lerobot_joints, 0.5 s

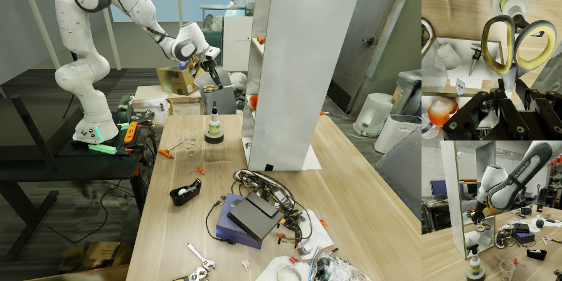R joints -21 9 35 -131 -24 165 26, 616 164 377, 46 6 -88, -12 99 0, 21. Camera 579 -1000 872, -1 80 -59, 100 1 0
{"j1.pos": -20.9, "j2.pos": 8.9, "j3.pos": 34.8, "j4.pos": -130.8, "j5.pos": -24.1, "j6.pos": 165.2, "j7.pos": 26.4, "grip.pos": 27}

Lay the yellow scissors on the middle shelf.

{"j1.pos": -22.4, "j2.pos": 19.8, "j3.pos": 30.8, "j4.pos": -124.3, "j5.pos": -30.8, "j6.pos": 172.4, "j7.pos": 20.3, "grip.pos": 0}
